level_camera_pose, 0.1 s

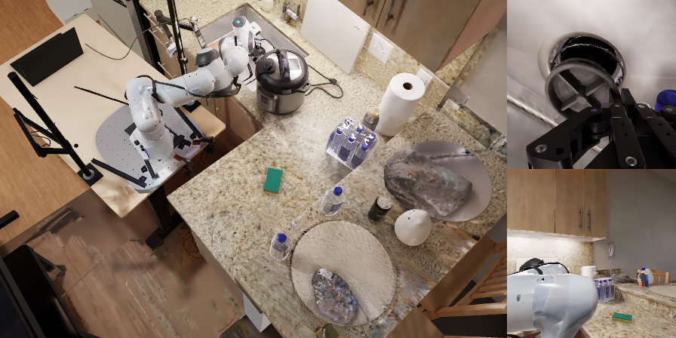R -1 1747 1674, 20 92 33, -98 16 15, 7. Camera 1784, 0 89 46, 100 0 0
R500937668520592533402516515007

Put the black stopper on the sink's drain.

R500937669520592533402516515000
